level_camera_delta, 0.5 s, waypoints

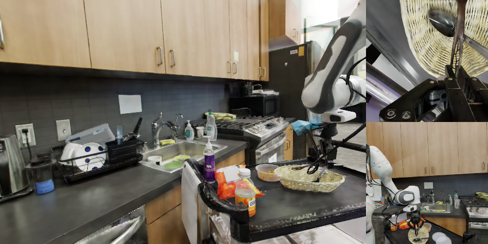R 531 279 681, 14 99 -5, 40 -1 92, 11. Camera 388, -1 12 99, 100 6 0

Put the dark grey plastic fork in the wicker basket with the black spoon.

R491549507500500501489
